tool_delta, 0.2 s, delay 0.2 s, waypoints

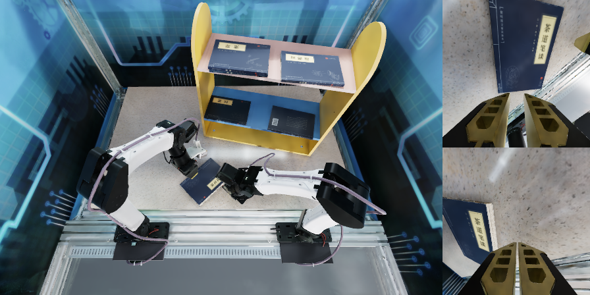R 38 818 268, -21 96 19, 72 29 -64, 0. L -130 765 322, 19 96 -21, 71 -29 -65, 20. Camera 849, 0 86 50, 100 1 0

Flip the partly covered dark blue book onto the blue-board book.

R500480494507501503500 L566447514457501505480
